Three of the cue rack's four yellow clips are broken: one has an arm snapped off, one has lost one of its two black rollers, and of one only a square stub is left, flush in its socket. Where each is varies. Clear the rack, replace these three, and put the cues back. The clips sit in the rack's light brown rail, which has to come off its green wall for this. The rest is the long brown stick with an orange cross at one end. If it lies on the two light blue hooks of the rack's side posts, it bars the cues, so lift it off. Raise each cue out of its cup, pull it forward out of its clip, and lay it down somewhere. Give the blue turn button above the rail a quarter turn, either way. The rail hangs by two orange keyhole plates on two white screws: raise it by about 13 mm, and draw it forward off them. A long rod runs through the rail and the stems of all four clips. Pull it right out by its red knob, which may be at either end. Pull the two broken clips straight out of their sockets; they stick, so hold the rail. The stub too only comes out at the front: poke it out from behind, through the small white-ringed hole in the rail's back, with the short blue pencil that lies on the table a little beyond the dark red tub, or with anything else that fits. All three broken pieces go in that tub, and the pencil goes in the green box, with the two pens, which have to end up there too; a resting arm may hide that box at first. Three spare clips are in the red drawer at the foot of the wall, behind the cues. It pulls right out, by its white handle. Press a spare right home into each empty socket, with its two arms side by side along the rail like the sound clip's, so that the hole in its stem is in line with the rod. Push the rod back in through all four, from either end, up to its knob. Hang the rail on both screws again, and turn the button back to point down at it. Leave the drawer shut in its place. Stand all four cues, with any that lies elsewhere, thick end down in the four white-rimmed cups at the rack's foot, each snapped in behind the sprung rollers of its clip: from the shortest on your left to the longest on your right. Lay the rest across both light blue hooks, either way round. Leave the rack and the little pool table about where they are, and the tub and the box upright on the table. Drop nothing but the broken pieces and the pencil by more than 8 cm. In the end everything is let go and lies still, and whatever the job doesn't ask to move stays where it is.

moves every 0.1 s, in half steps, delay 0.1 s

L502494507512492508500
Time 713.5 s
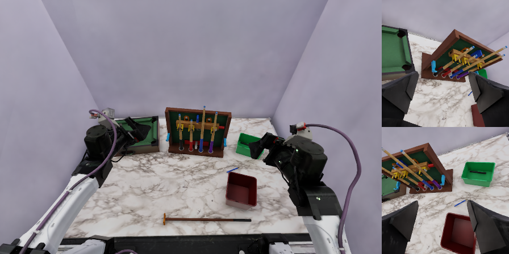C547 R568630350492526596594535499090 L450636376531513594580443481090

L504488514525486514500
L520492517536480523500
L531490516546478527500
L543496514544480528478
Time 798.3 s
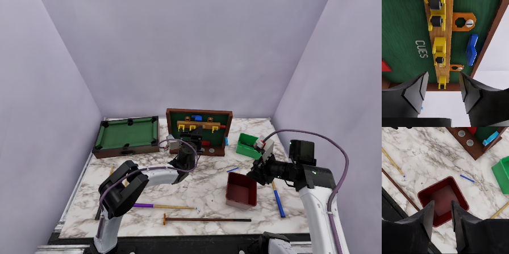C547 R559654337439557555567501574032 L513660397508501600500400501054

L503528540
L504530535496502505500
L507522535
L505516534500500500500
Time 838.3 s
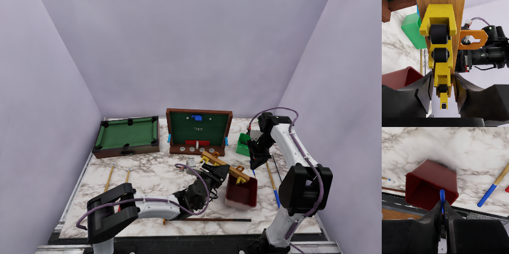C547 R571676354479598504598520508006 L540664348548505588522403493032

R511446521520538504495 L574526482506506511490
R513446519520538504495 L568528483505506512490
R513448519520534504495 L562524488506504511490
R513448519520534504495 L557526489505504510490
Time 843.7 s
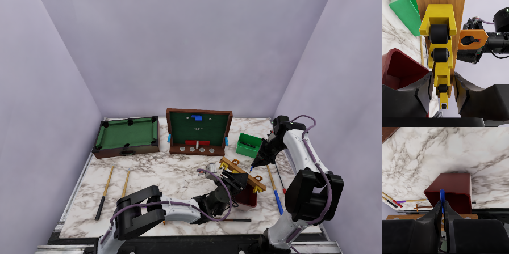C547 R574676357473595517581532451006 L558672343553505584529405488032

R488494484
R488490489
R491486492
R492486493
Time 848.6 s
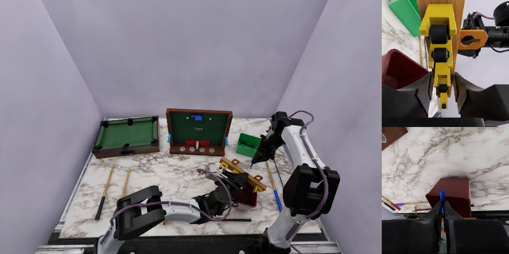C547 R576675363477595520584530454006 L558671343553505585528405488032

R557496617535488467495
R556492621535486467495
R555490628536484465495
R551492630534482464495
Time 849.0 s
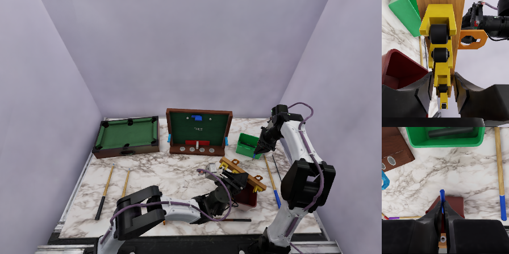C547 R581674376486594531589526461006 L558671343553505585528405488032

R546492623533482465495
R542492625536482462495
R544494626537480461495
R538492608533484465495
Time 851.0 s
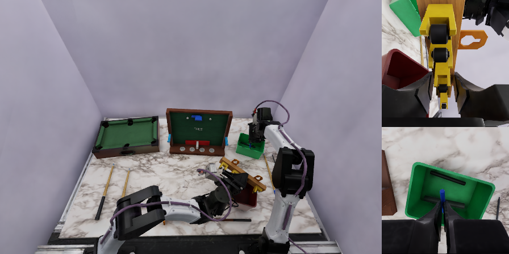C547 R586692405503582557600502492006 L558672343553505585528405488032

R513506519505502494495
R514510512502502494495
R513512509502502494495
R512512511502502494528
R514510512502502494528
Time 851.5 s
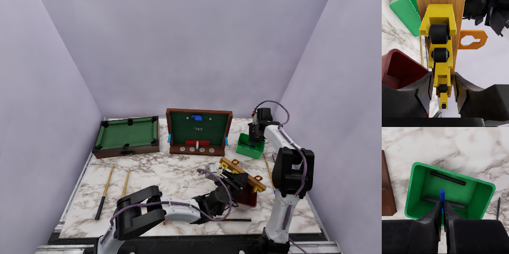C547 R586693404503583556600502492007 L558672343553505585528405488032

R514504515505502494524
R512502516505502494500
R512502516505502494500
R512502516505502494500
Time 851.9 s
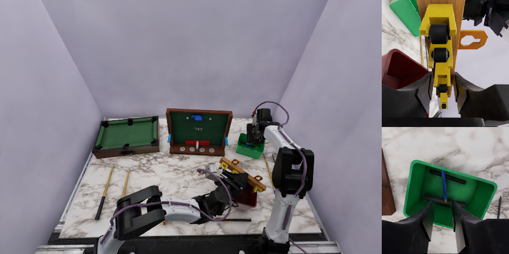C547 R586693404503583556600502492032 L558672343553505585528405488032

R512502516504502495500
R509504514
R508504509
R505500507
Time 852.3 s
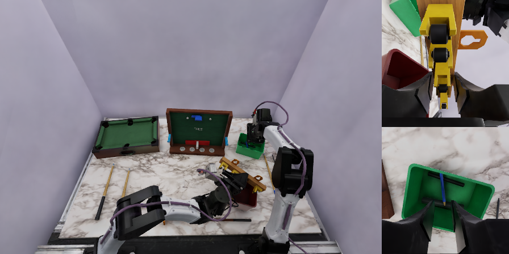C547 R587694405504582557600501491032 L558672343553505585528405488032

R503492505
R503488505
R502488504
R500490506
R499490504
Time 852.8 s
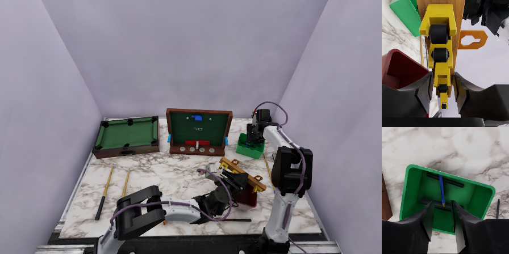C547 R587695405505582557600500491032 L558672343553505585528405488032

R500492503
hold
hold
hold
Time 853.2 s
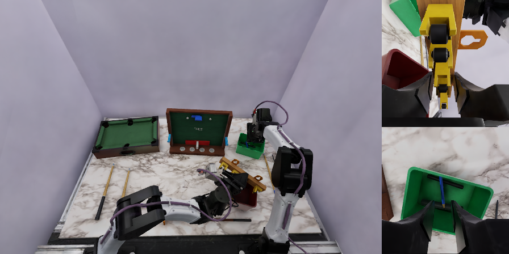C547 R587694406505582557600500491032 L558672343553505585528405488032

hold
L487516502485496502490
R497500497 L475530504471490506490
L456532504459484507490
L439516503455480506490
L421496502453476502490
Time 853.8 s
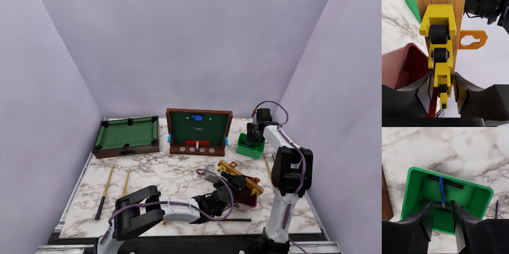C547 R587694406505582557600500491032 L556677342551518584532405500032

L405496505452474503490
R500470494 L393506507449474506490
R498440490499498502500 L381518505447476509490
R498440493 L406530500458482511490
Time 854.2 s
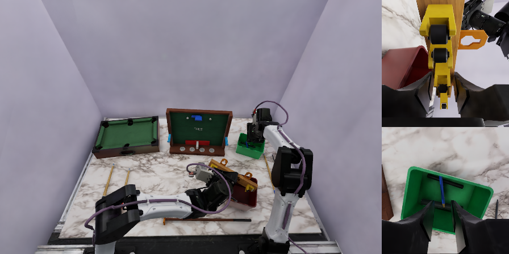C547 R587693406505582557600500491032 L546673343543534583529407523032

R491446495504488501500 L406534495458486511490
R485464490506478502500 L402540491457490513490
R484476488505480504500 L414540491463492512490
R478468483509472505500 L403534495461492511490
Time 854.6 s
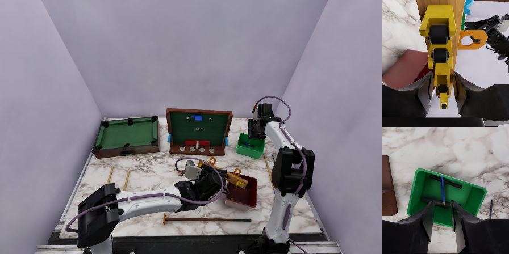C547 R587687407503581558600500495032 L534673344537550578527413542032

R477464477510466506500 L402532494460492513490
R478466473512466508500 L407540488460496513490
R474462469515462508500 L397540492458496514490
R468464464519458509500 L395542493457496513490
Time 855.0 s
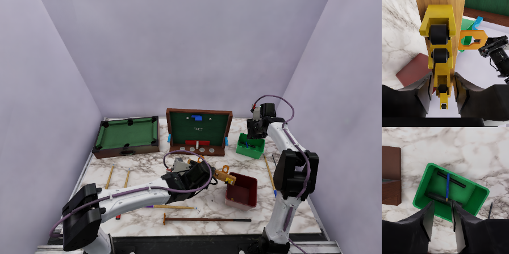C547 R584683405493579561600502508032 L523672346534562571526421556032

R467468465517462507500 L404542491460498513490
R462468456519460509500 L402546491458500514490
R456468448519460509500 L401548488456502514490
R454474441516460509500 L404550485456502514490
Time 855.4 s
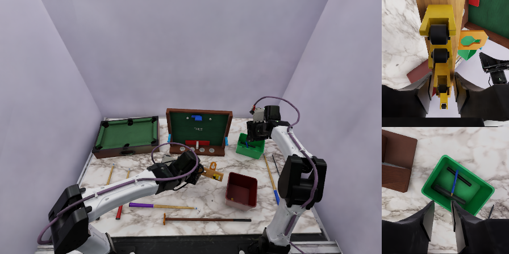C547 R580679399481575563597504525032 L510673349531573561525432569032

R446476434515460510500 L403550489457502516490
R440476432515460510500 L409546492460502515490
R436484425512460511500 L413540493463504512490
R428488424511460509500 L415538500463502512490
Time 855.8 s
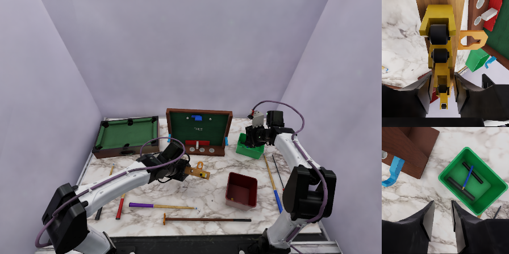C547 R574676389468571562591506540032 L496679352525584547524447582032

R424490426511460509500 L418538505464500514490
R420496427509462511500 L428540506464500514490
R411500432509462511500 L431556506461500517490
R405502438511462509500 L431566503457498518490
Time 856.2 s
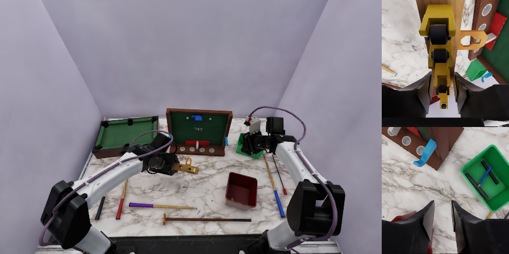C547 R566674378457568559584506554032 L484680357521590538520458588032

R409502446511464509500 L436566500460498518490
R404506455512464511500 L445560499464496516490
R403506462512464511500 L453556499468496515490
R403508468513466509500 L460550500470496513490
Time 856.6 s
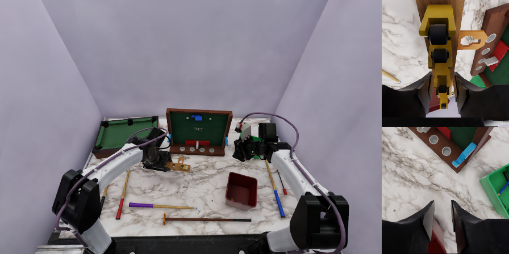C547 R554674371447564555574505567032 L475687362514595527518471594032

R401510474513464509500 L466548499473496513490
R399512478513464509500 L469548496474496512490
R397512481515464510500 L471548491474496512490
R423512485512472508500 L476540485476498509490
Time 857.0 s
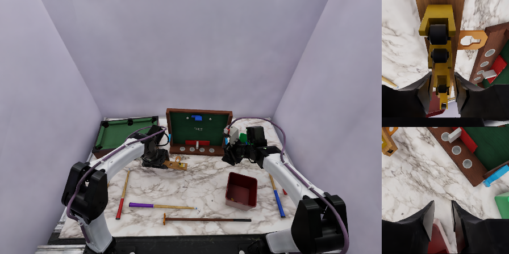C547 R540675367437560549562502578032 L472691366510597521514478596032

R423522488509472508500 L479540482476498509490
R421532490506470505500 L479542479474498509490
R407542488505464507500 L479544482472498510490
R398554483502460504500 L479550482471498509490
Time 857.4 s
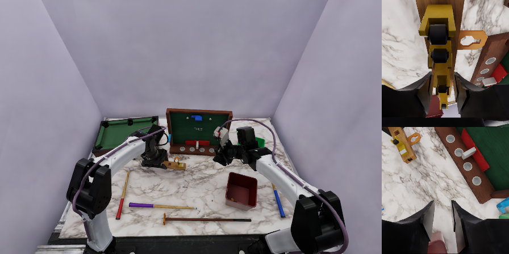C547 R529675367430556544552497585032 L470694367508598517513482598032

R401552482502460504500 L479552479471496509490
R407548485502460504500 L481550476471496509490
R407546488502460504500 L484550478472498507490
R407540493503458505500 L486552482475498507490
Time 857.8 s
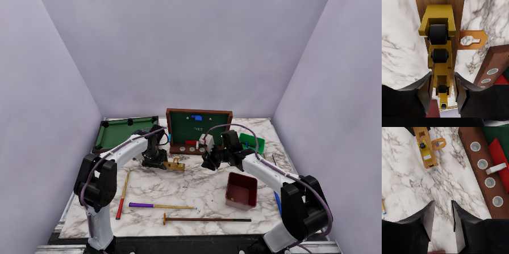C547 R515684364424558530536499593032 L469699369505599511511488599032

R416530498505462507500 L486552482476498506490
R425528498505466507500 L489554485482498505490
R437524496502472507500 L492552488486500504490
R443520495502476507500 L494550489489500504490
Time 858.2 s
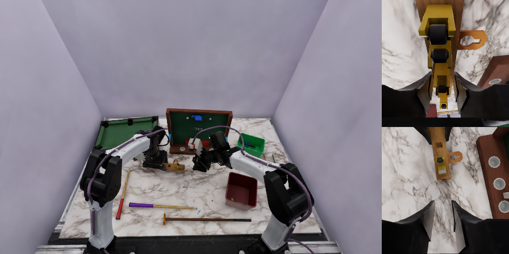C547 R505691364421559518522498598032 L469704370504600507511493599032

R451516495502480507500 L494546489490500502490
R459514496499484507500 L490542478486500504490
R464512495499486507500 L487540470482500505490
R467510498499490507500 L483538461481500507490
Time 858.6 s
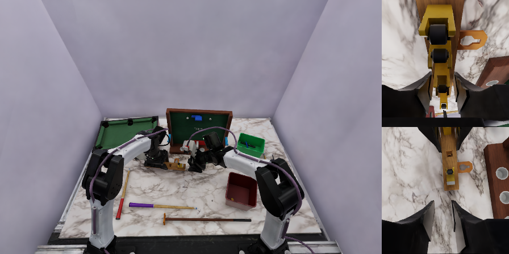C547 R500694364420559514515498599032 L470706372505599510511490599032

R469510496499490507500 L483538459478500507490
R470508495499490507500 L482536457478500507490
R471510493498492506500 L482536457478500507490
R474512490496494505500 L482536457478500507490
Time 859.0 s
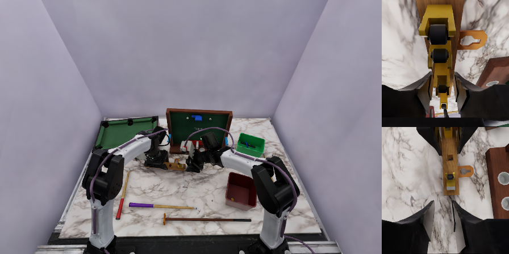C547 R497696365420558512513498599032 L470706372505599509511490599032

R477510490495494503500 L482536457478500507490
R481508491495496503500 L482536457478500507490
R484506494496496505500 L485532460481500507490
R488506492496498505500 L488524465485500505490
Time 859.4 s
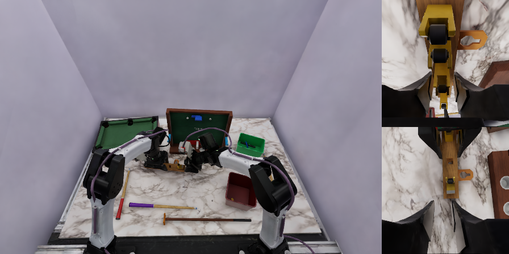C547 R495696365420558511512497599032 L469708371504600506510493599032

R489506491495498503500 L493510478490500502490
R489506491495498503500 L496502489
R492508491495498503500 L497502495
R494506492495498503500
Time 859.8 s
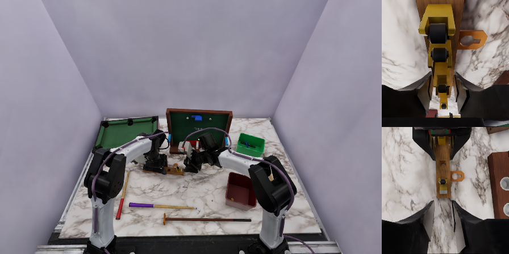C547 R495697364419558511512498599032 L468710368503600501510499599032

R495502493
R497500495
R498500496
hold
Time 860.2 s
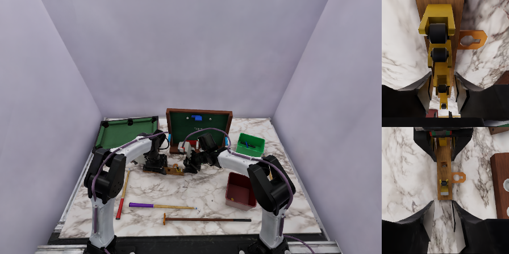C547 R494697364418557510512500599032 L468710367503600500510499599032

hold
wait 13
R489510506502500501500 L495512493496500505490
R480516514 L491524486493500508490
R478516516 L491526486493500508490
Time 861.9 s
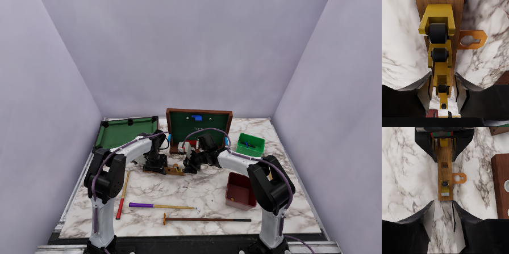C547 R493698364418557509511500599032 L468710367503600500510499599032

R473510519 L491524486492500506490
R472494526507502504500 L491524486492500506490
R468484530510504506500 L491524486493500505490
R474482530512504505500 L492524488493500505490
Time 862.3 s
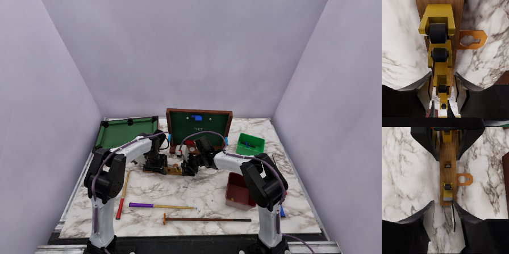C547 R491703363419558506509503600032 L468710367503600500510499599032

R480486525509504502500 L491524486493500505490
R483488522507504501500 L491524486492500506490
R483490522507504501500 L491524486493500505490
R483494520506504500500 L491524486493500505490
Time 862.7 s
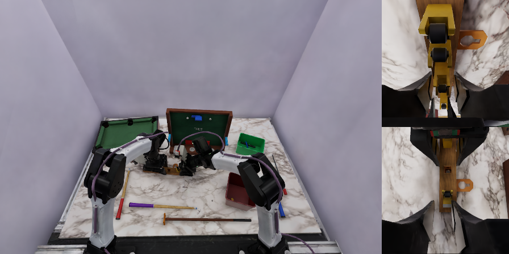C547 R488704363418557506508502600032 L468710367503600500510499599032

R484494518506504500500 L491524486492500506490
R488494519506504500500 L491524486492500506490
R493494517504504498500 L491524486493500505490
R495494517503506500500 L491524486493500505490
